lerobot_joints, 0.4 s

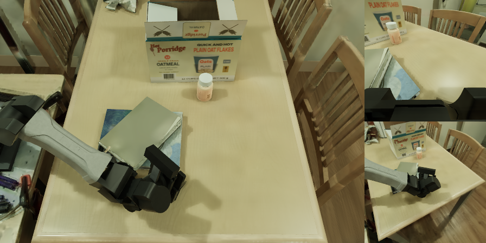R joints -24 143 108 -16 -59 -48, 564 -111 11, 64 65 -41, 71 -70 0, 50. Camera 574 -486 825, 1 57 -82, 100 -1 0
{"j1.pos": -24.0, "j2.pos": 143.4, "j3.pos": 108.0, "j4.pos": -16.4, "j5.pos": -58.5, "j6.pos": -47.6, "grip.pos": 67}

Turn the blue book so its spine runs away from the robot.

{"j1.pos": -22.7, "j2.pos": 144.3, "j3.pos": 109.5, "j4.pos": -17.2, "j5.pos": -60.8, "j6.pos": -46.9, "grip.pos": 68}
